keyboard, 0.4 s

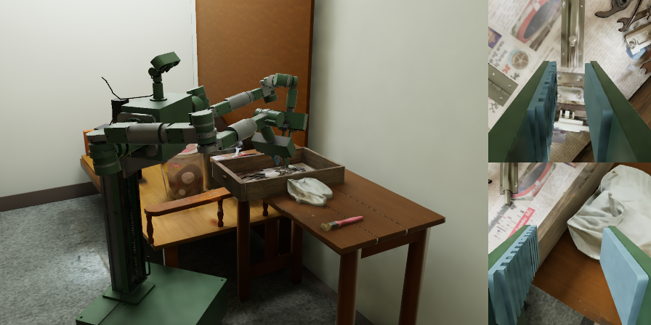R 149 644 1769, 34 79 50, 84 -1 -55, 39. L 184 659 2028, -12 96 -25, -90 0 44, 17. Camera 804, 0 34 94, 100 0 0

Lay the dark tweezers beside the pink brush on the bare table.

R> a41 r43 s148 i1 e7 l1 x1 L> x1
